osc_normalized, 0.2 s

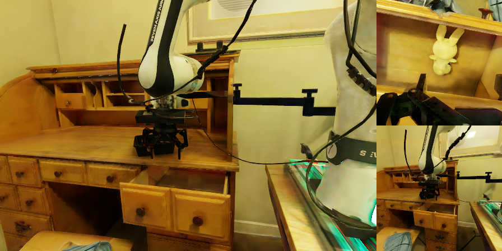R 464 -150 34, 2 -4 -100, 98 19 2, 83. Camera 233 402 266, 26 -95 -20, -97 -26 -3

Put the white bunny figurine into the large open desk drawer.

[-0.001, 0.003, -0.009, -0.005, -0.001, -0.003, -0.99]
